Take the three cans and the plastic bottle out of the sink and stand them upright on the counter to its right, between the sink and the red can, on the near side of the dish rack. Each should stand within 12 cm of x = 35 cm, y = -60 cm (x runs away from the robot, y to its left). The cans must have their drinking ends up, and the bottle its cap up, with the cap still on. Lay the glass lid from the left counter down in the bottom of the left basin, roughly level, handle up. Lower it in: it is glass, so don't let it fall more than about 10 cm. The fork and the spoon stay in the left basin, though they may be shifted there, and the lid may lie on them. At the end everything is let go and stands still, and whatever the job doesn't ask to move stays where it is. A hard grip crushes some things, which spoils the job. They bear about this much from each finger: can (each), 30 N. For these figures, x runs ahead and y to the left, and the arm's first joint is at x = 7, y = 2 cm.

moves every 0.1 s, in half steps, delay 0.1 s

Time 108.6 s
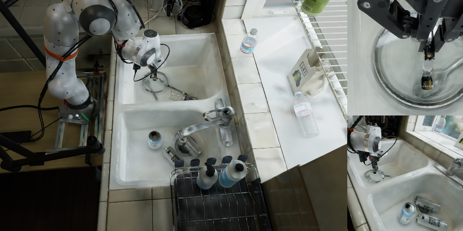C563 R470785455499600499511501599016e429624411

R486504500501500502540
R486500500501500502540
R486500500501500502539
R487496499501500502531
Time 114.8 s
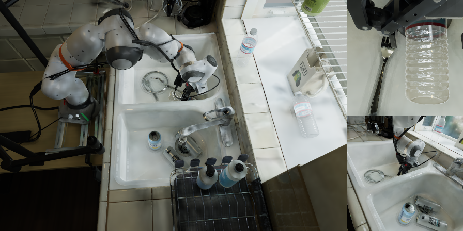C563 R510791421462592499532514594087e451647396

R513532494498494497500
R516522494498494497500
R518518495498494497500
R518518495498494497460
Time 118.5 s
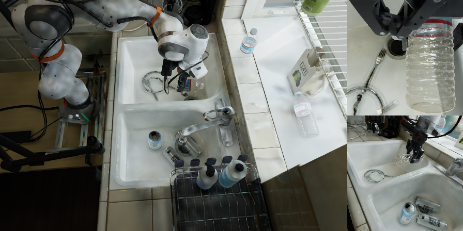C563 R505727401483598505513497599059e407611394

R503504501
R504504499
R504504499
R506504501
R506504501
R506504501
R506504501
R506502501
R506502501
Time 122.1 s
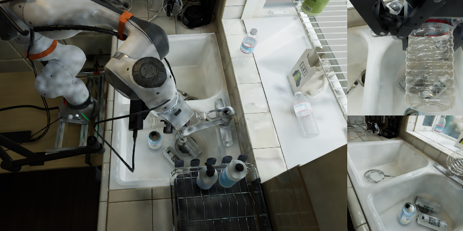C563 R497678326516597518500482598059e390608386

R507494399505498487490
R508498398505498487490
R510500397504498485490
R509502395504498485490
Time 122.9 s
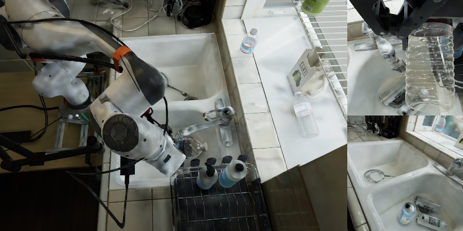C563 R498678300530593522496478597059e399611376

R497514391499500474490
R494518391497502471490
R490520389495504467490
R486522389493506464490
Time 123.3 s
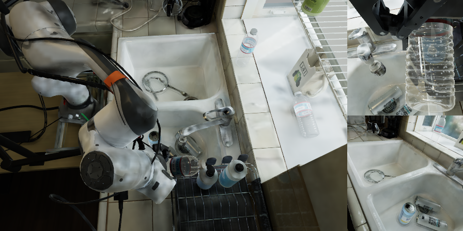C563 R496681286541588524492477597059e402613371

R481524390491508462490
R477524395490510463490
R471530396489510462490
R469532400488512460490
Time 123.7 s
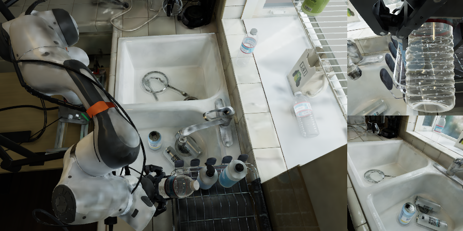C563 R494684272558579521491481598059e403615366

R467532409490512463490
R464536411490512463490
R463538409489514462490
R463542406486516458490
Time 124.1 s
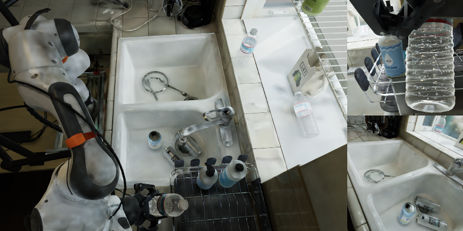C563 R490688258575564515491486599059e404618359

R461546403486516458490
R461552403486518458490
R461554406486518458490
R466562417488516460490
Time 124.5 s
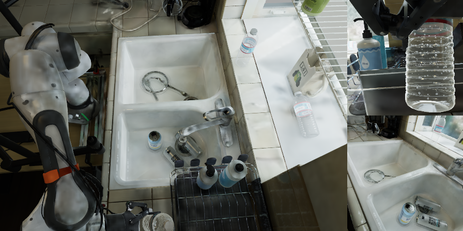C563 R486694246587549507497493600059e404622353

R469566425489514462490
R471566432491512465490
R479550451493508476490
R483542456494506480490
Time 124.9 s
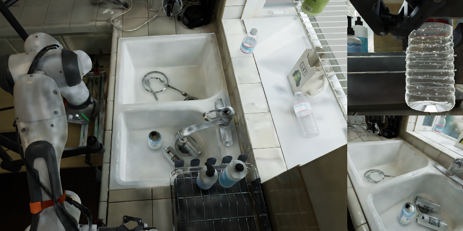C563 R482704236595531499502497600059e405629344

R486532461493506483490
R487528463494506484490
R488530472496506491490
R488530479497504495490
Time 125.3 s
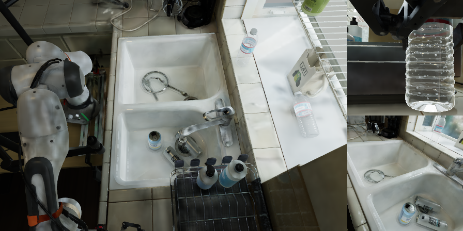C563 R481708233597525497503499600059e405633340

R491528487
R493524490
R492522491
R492522491
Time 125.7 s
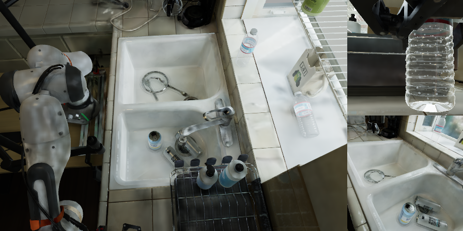C563 R481712232597524497504500600059e406635338

R489522491
R489518491
R489512491
R489506491
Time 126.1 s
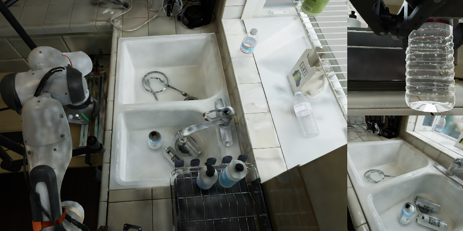C563 R481714232597524497504500600059e406636337

R489506491
R490506492
R490506492
R494506494
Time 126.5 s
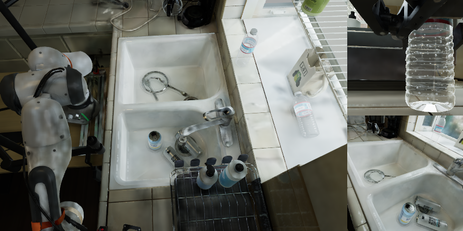C563 R480714231597523496504500600059e406636337

R496506498
R499506498
R500506500
R500506500
R500504500
R500504500
R500502500501500502528
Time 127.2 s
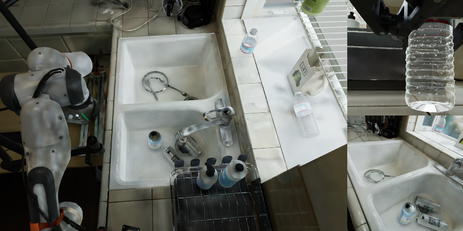C563 R480714231597523496505500600059e405636336

R500500500501500502528
R500500500501500502528
R500498500500500500521
R467460501500500500512
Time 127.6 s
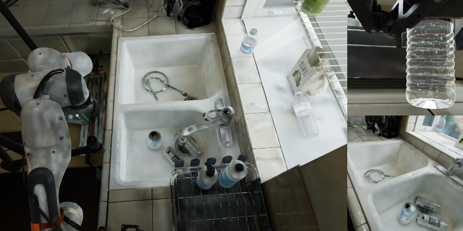C563 R480715231597523496505500600083e405636336

R433422501
R411396529506498516500
R399380561512496533500
R425398589520496544500
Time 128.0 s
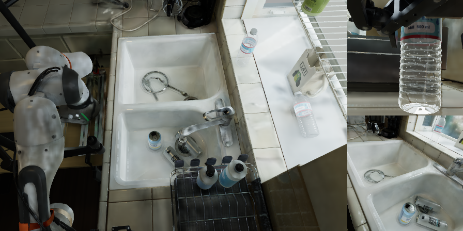C563 R470708230595530496503501600087e402632340

R456420607522498550500
R484456612522500555500
R500480611522502555500
R508494605521502556500
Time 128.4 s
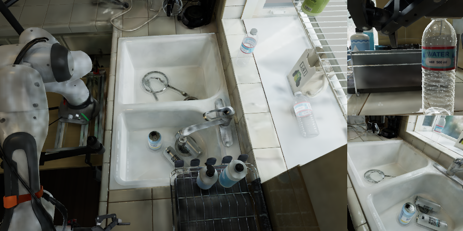C563 R465698242584553504500493600087e399622351

R511498599521502556500
R513500595518502555500
R515500591518502555500
R519502589515504555500
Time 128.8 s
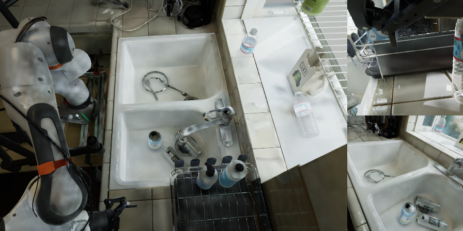C563 R469700255565575513499484599087e400617360

R522502586514504556500
R525502584511504555500
R530500584509504557500
R531500585509504557500
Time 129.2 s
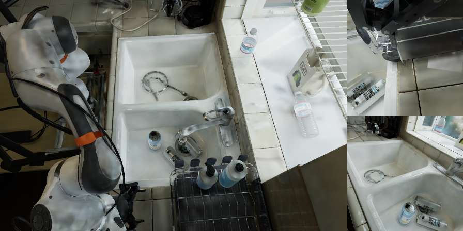C563 R475702267542589518502479598087e403616364

R530502591511504555500
R524504593509506552500
R519510589505508550500
R512512579503508544500
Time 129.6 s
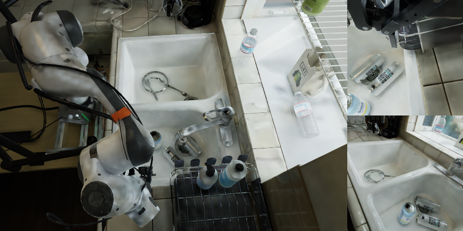C563 R481704281517596521506477597087e407616367

R506518580500508539500
R500522582496510534500
R495524585494512531500
R486530594494512523500
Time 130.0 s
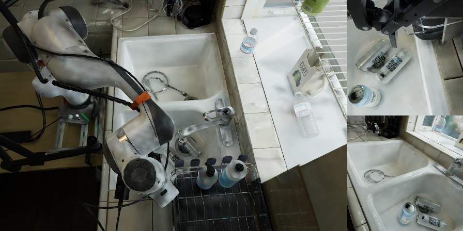C563 R484709292501598520511480597087e409616370

R478530599492514517500
R473528600489514512500
R468530599487514506500
R464532601487514502500
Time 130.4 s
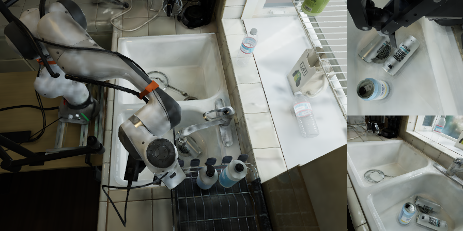C563 R484716305492598517516484597087e407613375

R462536601486514497500
R459540600487514495500
R459542600487514495500
R458542598487514495500
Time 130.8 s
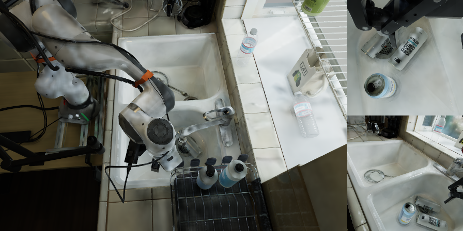C563 R482722316493599513520489597087e401611379

R459546597487514495500
R463548595487512492500
R464548594487512492500
R467552590487512495500
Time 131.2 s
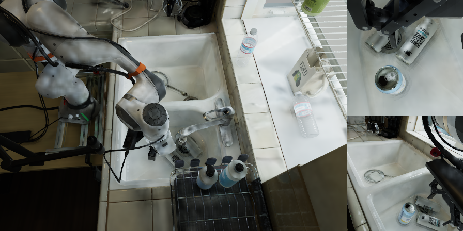C563 R479731328495600508523493597087e396609383

R469554586488510496500
R472554579488510496500
R476540562491508497500
R480534549493508497500
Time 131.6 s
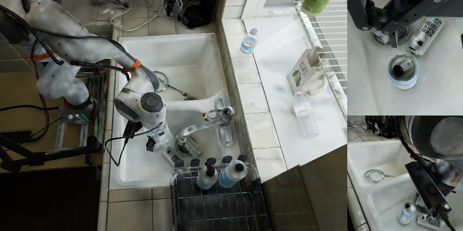C563 R476741339496600503526498597087e394608385

R485528539493506497500
R488526532494506499500
R490526528494506499500
R491526526494506499500
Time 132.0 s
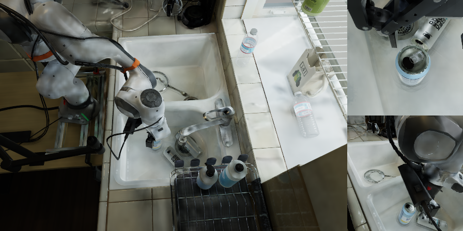C563 R476744342496600502526499597087e394608386

R493524522494506499500
R493522519496506501500
R493520519496506501500
R495520518496506501500
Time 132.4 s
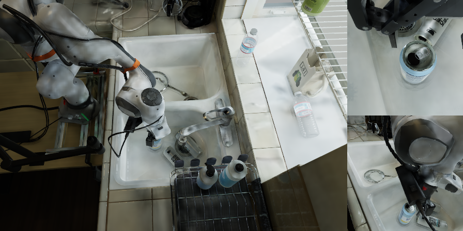C563 R476747344495600502527500596087e396608386

R494518516496504501500
R493514514496504501500
R493508512496504498500
R492504510496506498500
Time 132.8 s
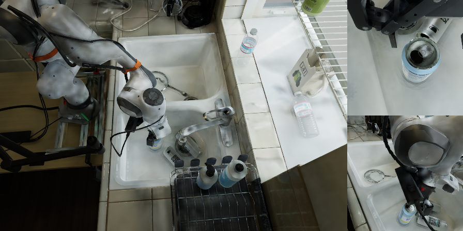C563 R476749345494600501526500596087e397609385

R492502510496506498500
R492502510496506498500
R492500510
R494498509
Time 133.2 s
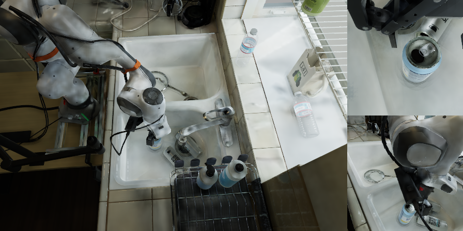C563 R475750345495600500528502596087e397609385

R495494503
R496492501
R497492499
R499494498
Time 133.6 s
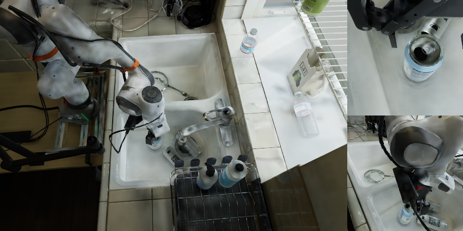C563 R475750346496600499529502596087e396608386

hold
hold
hold
hold
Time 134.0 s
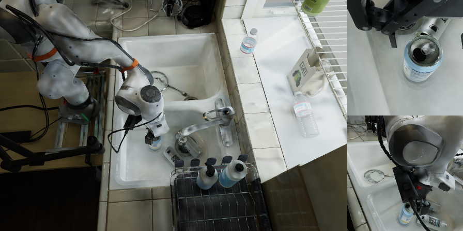C563 R475749346496600499529502596087e396609386

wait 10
R497532499502498503500
R497562499
R500560500
R504570499
R507572500
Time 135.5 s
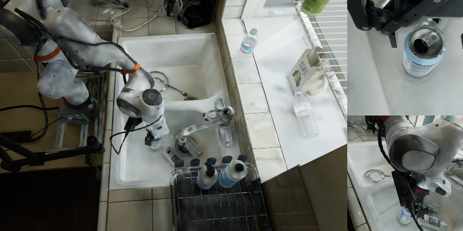C563 R473758346493600500529502596087e402610384

R509564499
R509556499
R509536499501500494500
R512520499503500493500
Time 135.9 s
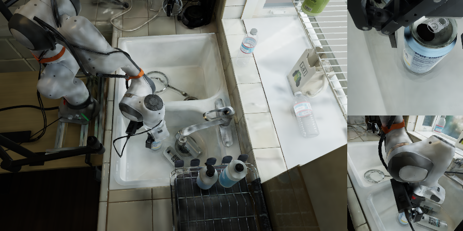C563 R472765346492600500529503596087e408612383

R513508498503500493500
R513500498503500493500
R513498498501500494478
R513498498501500494478
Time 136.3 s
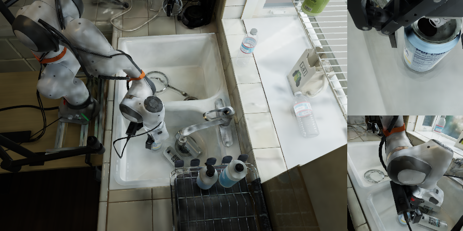C563 R473766347493600501529502596084e410613382

R511500498499500496481
R509500499501498497491
hold
hold
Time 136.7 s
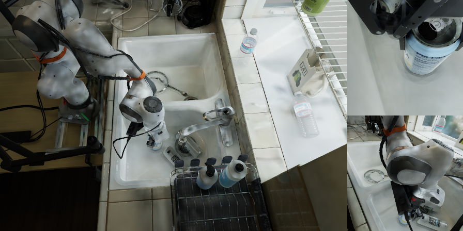C563 R474765346495600501528501596066e409613382

R500454493500502500500
R499406484
R495366460503506501500
R487340438504510502500
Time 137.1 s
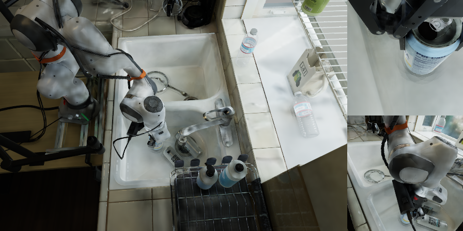C563 R476759344496600501529500596066e405611383

R480372449503508501500
R475416466
R473462489
R474486501500500507500
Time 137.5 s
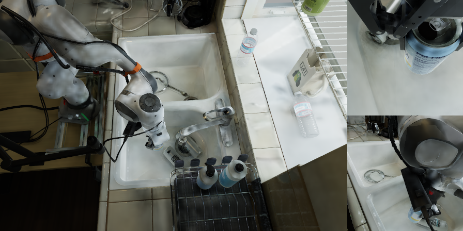C563 R477744337499600503533498594066e396609384

R475496502500498507500
R475496502500498507500
R481494501
R486492500
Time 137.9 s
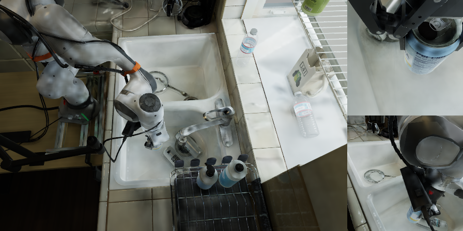C563 R475744338496600503532498595066e395608385

R490492499
R494492499
R497496502
hold
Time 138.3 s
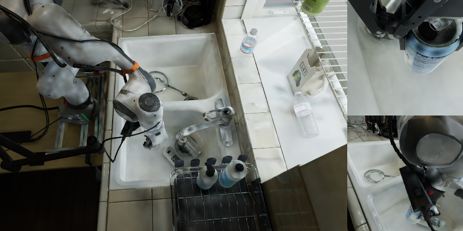C563 R474743338495600503532499595066e394608385

hold
hold
hold
hold
